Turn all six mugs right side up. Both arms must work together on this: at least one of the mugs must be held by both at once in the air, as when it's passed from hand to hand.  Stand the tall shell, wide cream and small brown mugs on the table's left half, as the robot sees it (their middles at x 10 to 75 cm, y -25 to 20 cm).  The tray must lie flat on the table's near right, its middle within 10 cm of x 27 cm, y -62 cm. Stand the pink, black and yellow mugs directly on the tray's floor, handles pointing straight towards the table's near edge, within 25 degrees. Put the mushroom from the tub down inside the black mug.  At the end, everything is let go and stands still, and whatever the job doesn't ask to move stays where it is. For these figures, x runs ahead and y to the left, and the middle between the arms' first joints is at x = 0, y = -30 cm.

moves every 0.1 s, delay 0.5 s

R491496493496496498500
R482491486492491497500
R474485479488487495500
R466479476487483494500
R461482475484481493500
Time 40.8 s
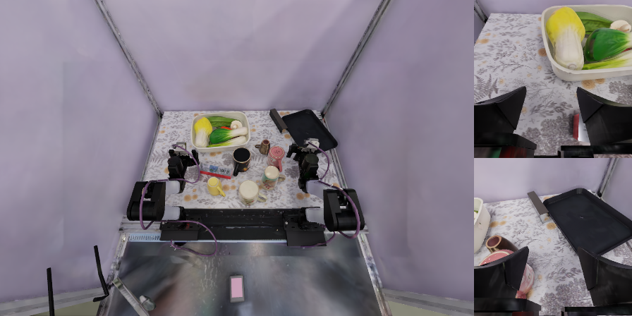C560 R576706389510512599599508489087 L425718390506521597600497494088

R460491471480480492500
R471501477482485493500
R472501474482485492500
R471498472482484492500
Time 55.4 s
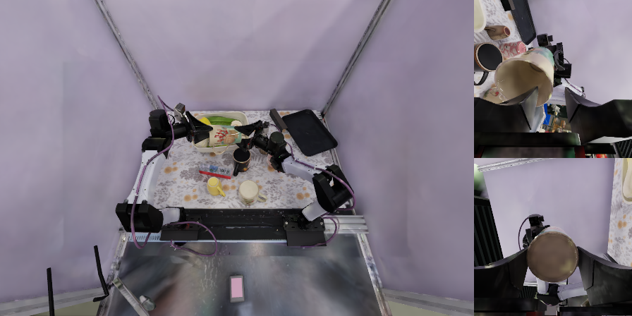C560 R492666381418493557486599491079 L467652374586519548526404491047

L505500506
L502499505
L500499505
L500499504
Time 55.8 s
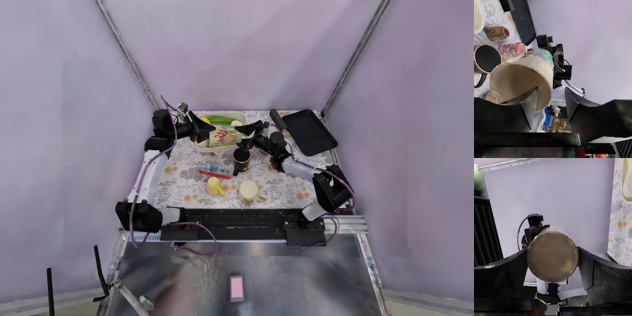C560 R492666381418493557486599491079 L470652375585519549526404490047

L500499503
L500499503502500499460
L500499502502500499460
L500498502501500500464
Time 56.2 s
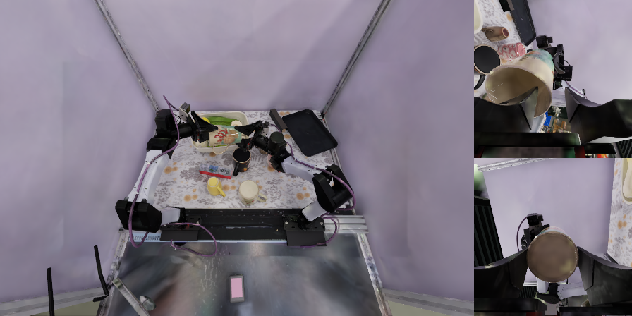C560 R492666381418493557486599491079 L472653376585519549527404490047

L500498501501500500491
L499500500499500500492
L499501500498499500493
L499501500498499500493
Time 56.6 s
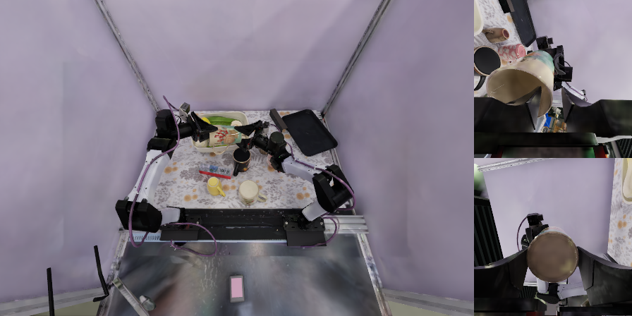C560 R492666381418493557486599491079 L472653376585518549527404490023

hold
hold
hold
hold
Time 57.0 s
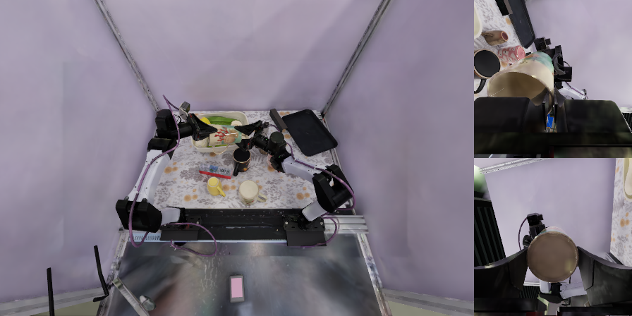C560 R492666381418493557484598489079 L472652376585517549526404487008

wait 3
R499510500499500497514 L500495498501501499493
R499518501496500496509 L501490497503501499493
R499523501495500495509 L501487496504501498493
R499527503490501496500 L502482495508503498494
R512525495488501498500 L502480495510503498494
R525525487487501498500 L502480494511504499494
R537526479487501499500 L502480494511504499494
R535524479486500499500 L502479495513504499494
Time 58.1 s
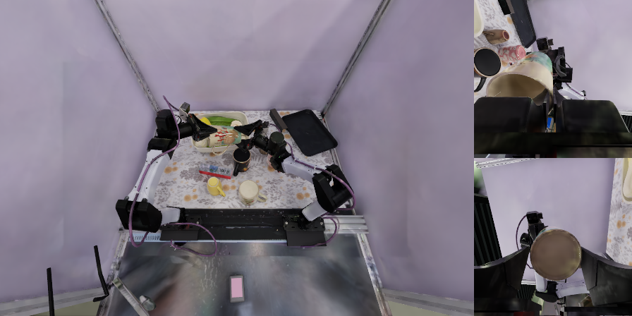C560 R492667381417493556488599493087 L472653377585518550526404491006

R530527486488497494500 L487482495513504503494
R525533493488494489500 L473486495512503507494
R521541496486494487500 L468487494511503508494
R517553501484492481500 L468492494510504512494
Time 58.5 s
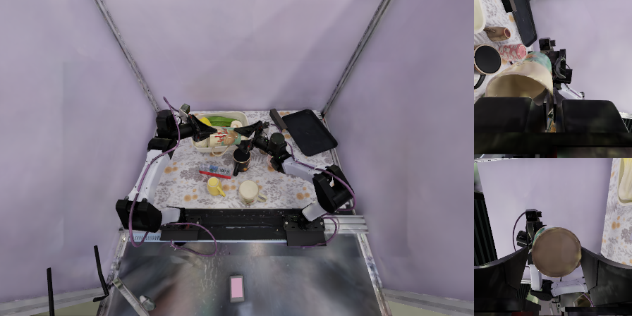C560 R494668379418494556490599496088 L472654376584520550526404495006

R512556503484491477500 L473500492508507515494
R508550502483492481500 L484498490507509512494
R509556504482492479500 L481504492505508514494
R510565504479492477500 L478509493504506516494
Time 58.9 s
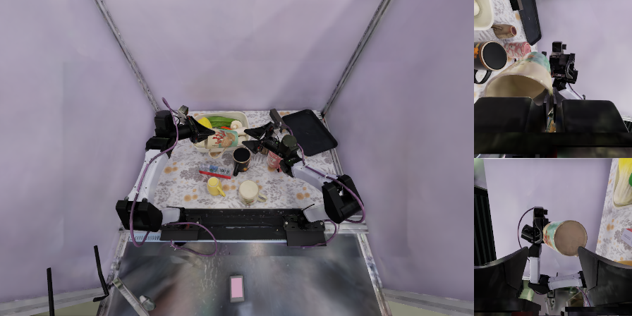C560 R505666377418492557494600504088 L467657377582526551531405498006

R509562502478494480500 L481504496506505514494
R512562502478494479500 L476508499506503516494
R513564498479494478500 L474512500504503518494
R511558497478495481500 L478506501505503515494
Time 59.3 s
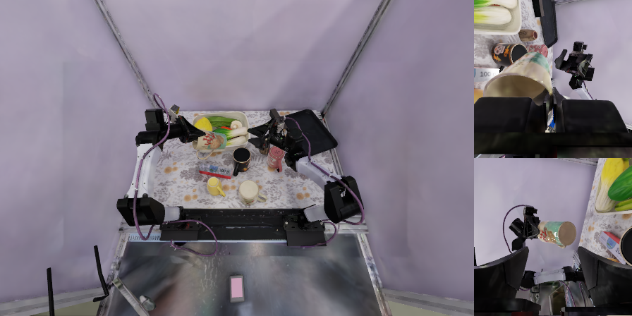C560 R509668381416501554510599513088 L457661377576539551544410502006

R514559497479495479500 L474509503504503517494
R515560495479494478500 L472512503503502518495
R513555492478495481500 L477507503504503515494
R515557491478495480500 L473511504503502517494
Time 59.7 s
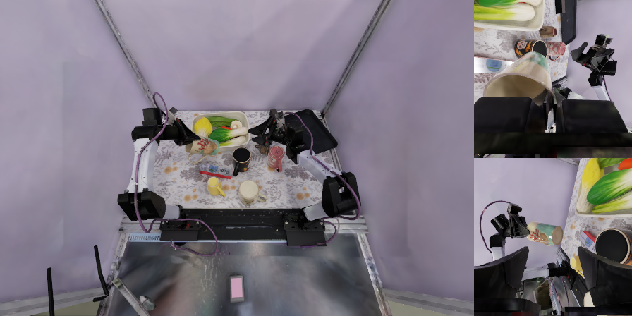C560 R512674386416516551528594517088 L450668376569554548558419506006

R516559489478495479500 L470513505502502519494
R515554488478497482500 L474509506503502516494
R517555489479498480500 L470512507502501518494
R519557488479498478500 L467514507502501520494
